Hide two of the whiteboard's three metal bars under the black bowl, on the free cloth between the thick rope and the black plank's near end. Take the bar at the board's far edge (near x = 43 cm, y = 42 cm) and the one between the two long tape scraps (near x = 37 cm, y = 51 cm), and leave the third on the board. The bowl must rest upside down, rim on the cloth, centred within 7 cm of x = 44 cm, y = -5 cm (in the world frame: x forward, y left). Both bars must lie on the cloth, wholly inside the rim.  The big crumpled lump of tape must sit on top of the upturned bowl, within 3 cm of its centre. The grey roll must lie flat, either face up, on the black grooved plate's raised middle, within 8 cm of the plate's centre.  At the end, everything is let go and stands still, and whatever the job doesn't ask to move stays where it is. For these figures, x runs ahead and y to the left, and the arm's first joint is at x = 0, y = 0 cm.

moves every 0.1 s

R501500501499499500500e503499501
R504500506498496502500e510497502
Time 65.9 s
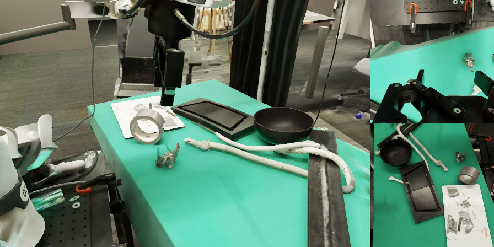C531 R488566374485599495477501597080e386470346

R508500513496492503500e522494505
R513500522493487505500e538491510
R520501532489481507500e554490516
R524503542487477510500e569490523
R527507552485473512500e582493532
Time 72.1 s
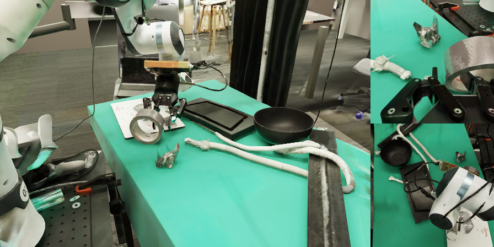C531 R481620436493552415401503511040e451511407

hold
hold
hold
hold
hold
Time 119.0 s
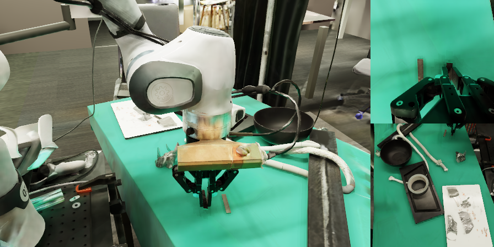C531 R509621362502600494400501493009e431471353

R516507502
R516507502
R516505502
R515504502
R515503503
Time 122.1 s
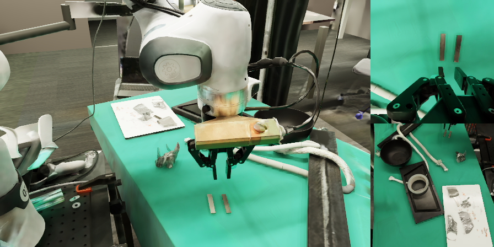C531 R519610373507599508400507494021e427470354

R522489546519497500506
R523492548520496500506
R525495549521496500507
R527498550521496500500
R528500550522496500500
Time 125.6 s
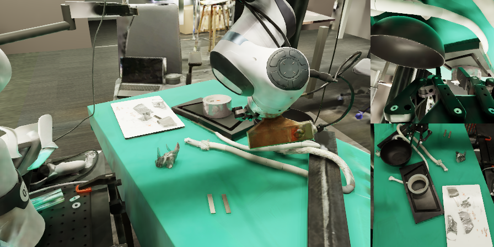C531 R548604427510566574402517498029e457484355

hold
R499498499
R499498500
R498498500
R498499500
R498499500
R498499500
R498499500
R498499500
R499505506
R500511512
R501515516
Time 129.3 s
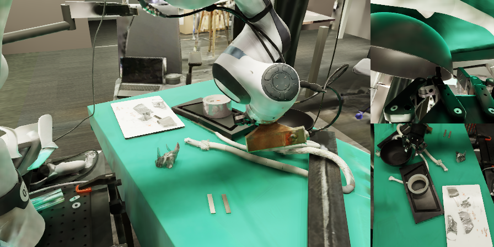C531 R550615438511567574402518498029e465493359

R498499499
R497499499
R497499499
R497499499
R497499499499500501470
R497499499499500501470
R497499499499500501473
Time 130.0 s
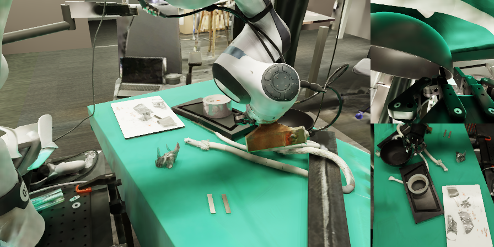C531 R550615438511566574402518498012e465492359

R497499499499500501483
R497499499499500501493
R498499499499500501495
R498499499499500501495
R498499499499500501495
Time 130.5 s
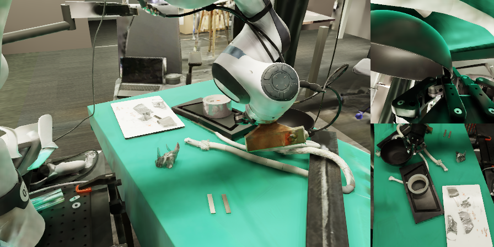C531 R550615438510567574402517498005e464492359

R497487499
R496475498
R494453497500500501495
R491435496501500502495
R490434488503503508495
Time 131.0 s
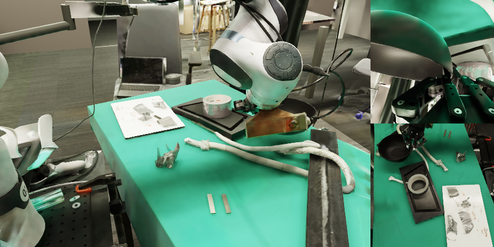C531 R549603438510567574401515499005e459487358

R489440480505505513495
R488455472507508519495
R489467468508509522495
R490475468508510524495
R491478470508510525495
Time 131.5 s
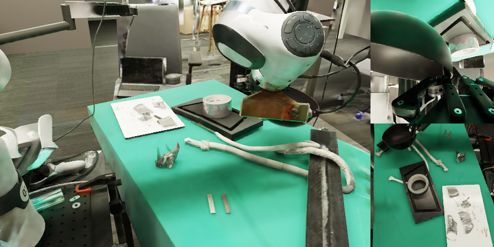C531 R545586429503562578401490511005e449479355

R492478473508510525495
R493478474509509524495
R493478474509509524495
R494479474509510524495
R494480473509510524495
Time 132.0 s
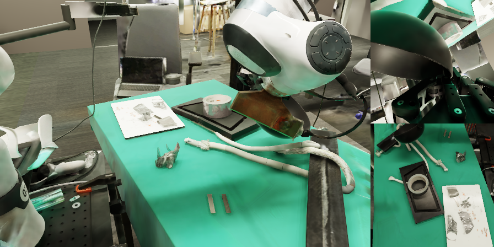C531 R542579418495553584412458521005e447478350

R494481474509510524495
R495481474509510524495
R495482475509511523495
R496483475509511523495
R496483475510512523495
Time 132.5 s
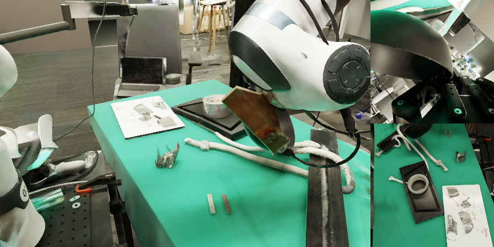C531 R538575408491544589432431527005e446478346

R497483476511512524495
R498484476511513524495
R499485476511513524495
R500487476511513523495
R500488476512513523495
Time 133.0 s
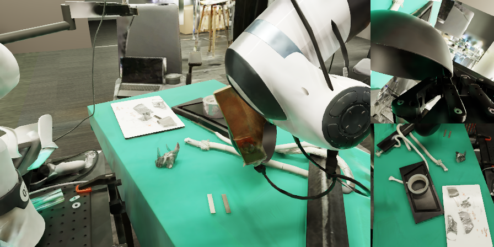C531 R535571398492533594461412527005e445478342

R500489476512513523495
R501491476512513524495
R501492476511513524495
R502495476511513524495
R502496476512513524495
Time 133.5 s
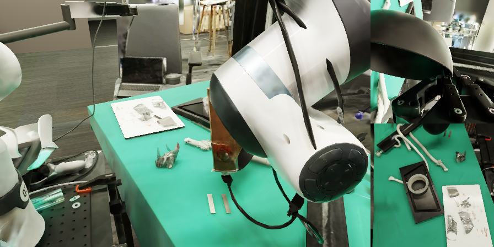C531 R532570388497522597494403522005e445478339

R503499476512513524495
R503502475512513524495
R504506475512513524495
R504509475512513524495
R505514476512513523495
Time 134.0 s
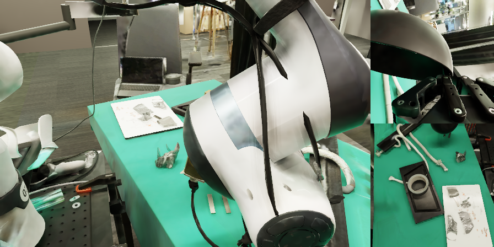C531 R530573379506514599527404511005e445478335

R505517477512513523495
R506518479511512520495
R506519481511511518495
R508518486510510516495
R509517490509509514495
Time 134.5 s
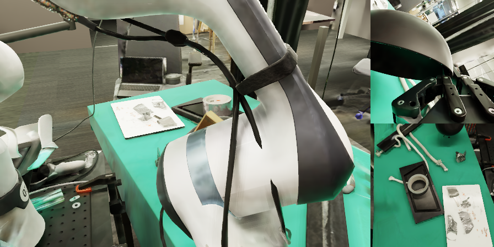C531 R528580373516508598551414499005e447481332

R510511493507507509495
R511510496506506507495
R512510496506506507495
R512508496505505506495
R512510496505505505495
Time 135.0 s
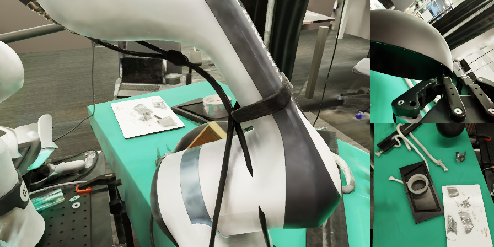C531 R528584373519506598558419494005e450482330

R512511496504505505495
R512510496504505504495
R512511496503504503495
R512512495503504501495
R512510495502504501495
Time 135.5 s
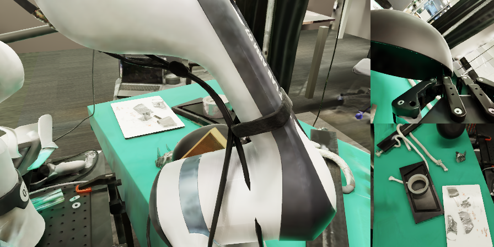C531 R528586373520505598561422491005e451484329

R513508495502504500495
R513506495502504500495
R513504496501503499495
R513504496501503499495
R513504496501503499495
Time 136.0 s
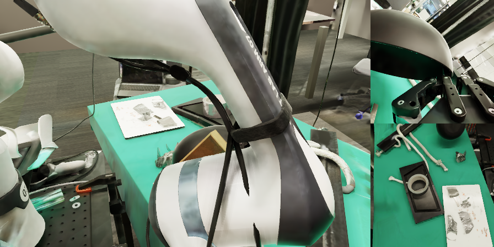C531 R528587372521504598562422490005e452484329

R511504496501503499495
R509504497
R506503498
R503502499
hold
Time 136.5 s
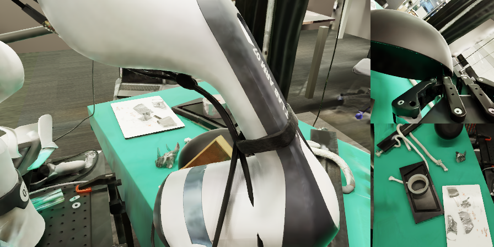C531 R531588371523503597561422488005e454486328

hold
R499498500
R499498500
R498498500
R498498501
R498498501
R498498501
R498498501
R499503501
R499508501501499500495
R500511501
R500515501
R501516501
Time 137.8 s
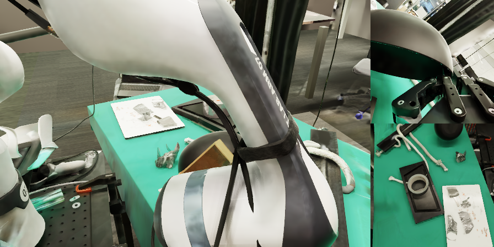C531 R531590371523503597561422488005e455487328

R502516501
R503512500
R503509500
R506511493496497501514
R509515486490495501508
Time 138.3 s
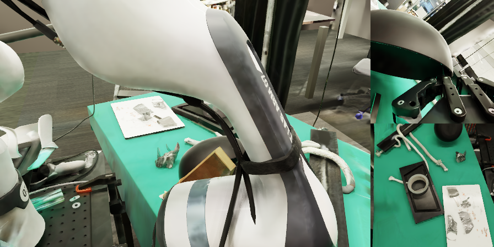C531 R531593371523504597561421488010e457489327

R510519481486494502515
R509522478483493503507
R508523480481492504514
R507524482481492505512
R507523485480492505516
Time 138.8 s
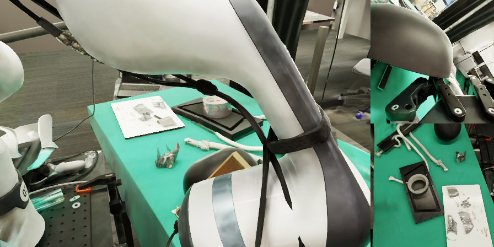C531 R535599364517521596561421506028e457489328

R506522487480492505511
R505522488479492505517
R505521489479493505510
R505521490479493505517
R504520490480493504509
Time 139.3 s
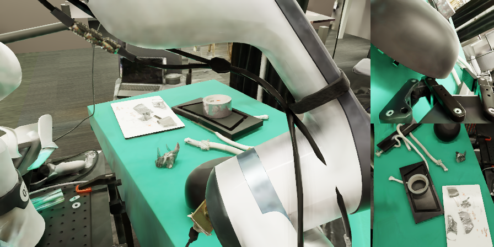C531 R538606360509542590562427528050e458488331

R503520491481493504513
R502519491482494504506
R501517491484495504505
R500515492486496503500
R499513492488497503500
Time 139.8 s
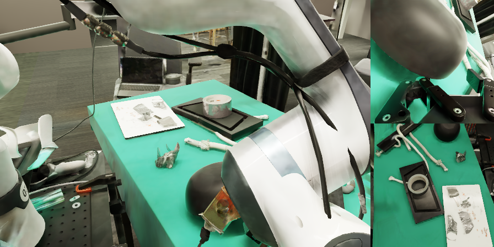C531 R539612359503557582562434543060e458488335

R498512491488497503500
R498512491488497503500
R498510492489497503500
R499506494492498502500
R499504495494498502500
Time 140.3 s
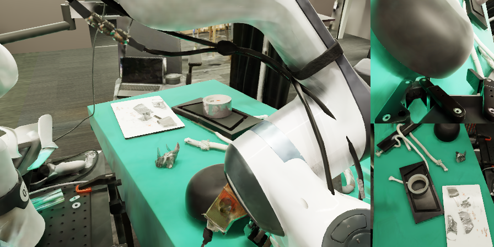C531 R539615358501563577561439550060e459488336

R499502495495499502500
R499502494495499502500
R499502495496499502500
R499501497497499501500
hold
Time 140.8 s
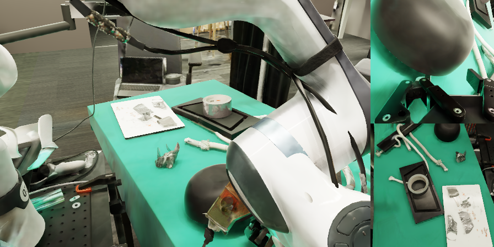C531 R538616356499566575561441552060e459487337

hold
hold
hold
hold
hold
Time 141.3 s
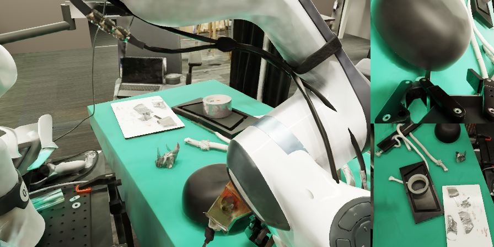C531 R538616356499566575561442553060e459487337

hold
hold
hold
hold
R500500492
R500499484
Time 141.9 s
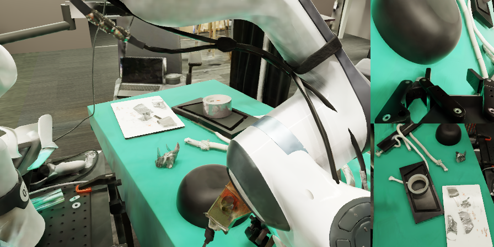C531 R538616356499567575562442553060e459487337

R500498476
R501497470
R502484471
R503474472
R499460484500496499500
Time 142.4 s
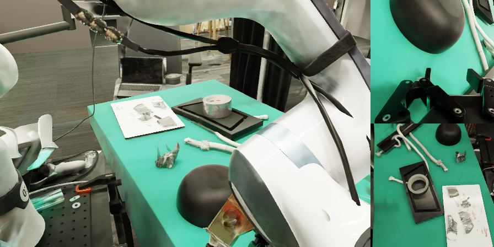C531 R538612346499567574562442553060e457486335

R495449494499494498500
R486451510496489496500
R479456522494486495500
R471469531492483493506
R465478538491481493506
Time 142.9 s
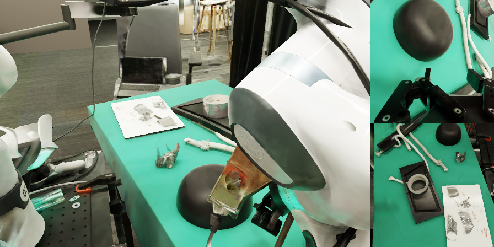C531 R534597349492572569549443566063e447479339

R463487539490479491508
R463492538489477489500
R464495535489476488505
R464497533489476487500
R466498532489476487505
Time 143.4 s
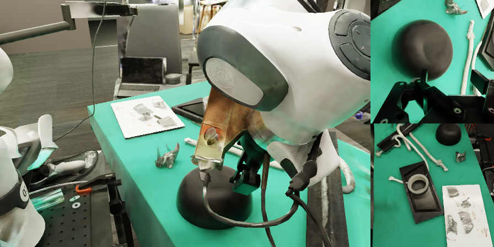C531 R523594363483582554522450583071e435473346

R467499531489476487500
R467499530489476487505
R468500529489475487500
R469501529489475487505
R470501528489475487500
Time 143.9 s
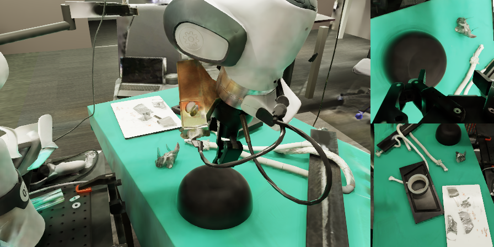C531 R513594375481591536490462592078e423469351

R470502529489475487500
R470502528489475488500
R470503529489475488500
R470503529489475488500
R470503529489476488500
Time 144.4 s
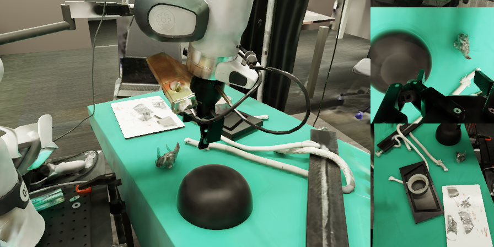C531 R502595387486598517458479588079e412468354

R470503529489476488500
R472503527490479489500
R475503525491482490500
R478503521493485492500
R481503518494487493500
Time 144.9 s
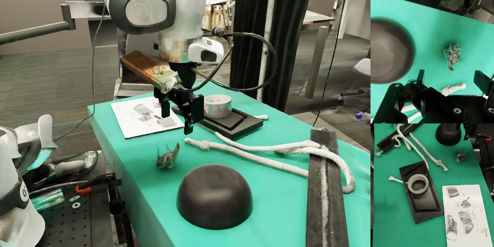C531 R493596398495600503435494576079e403468356

R484503516495489494500
R486503514495491495500
R491502510497494496500
R492502509497495497500
R493502507498495497500
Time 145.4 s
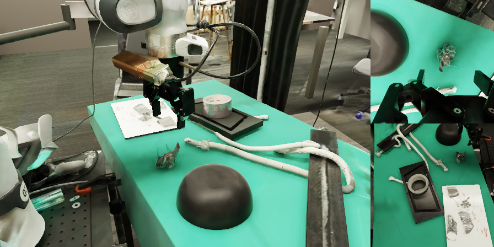C531 R488597403499600497428501569079e400468356

R494502506498496497500
R494502507498496497500
R494501507498497497500
R494501507498497498500
R494501507499497498500
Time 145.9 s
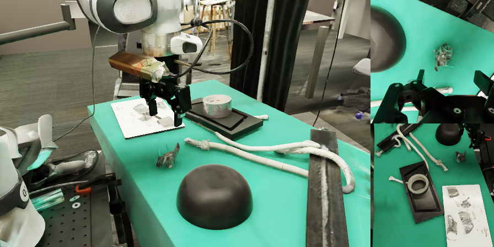C531 R487598405501600495425504567079e400468357

R494501507499497498500
R495501505499497498500
R497501503
R498500501
hold
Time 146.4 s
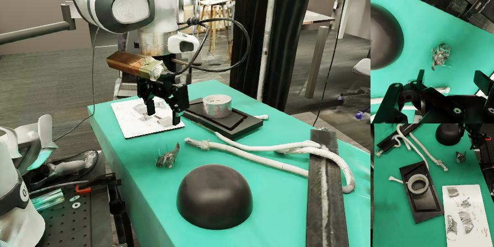C531 R485598407502600495424505565079e399468357

hold
hold
hold
hold
hold
hold
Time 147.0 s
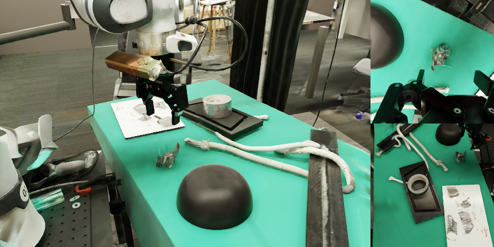C531 R485598407503600494424506564079e399468357

hold
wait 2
R501514499
R501527498
R501537498
R501544498
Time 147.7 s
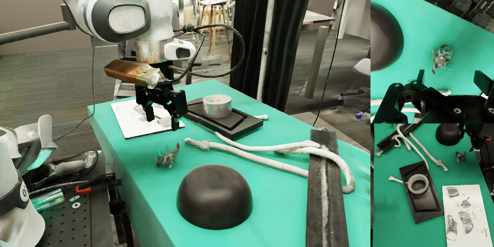C531 R485603406505600494424508564079e401468358

R502543499
R503540500
R503536501
R503532501
R503529501
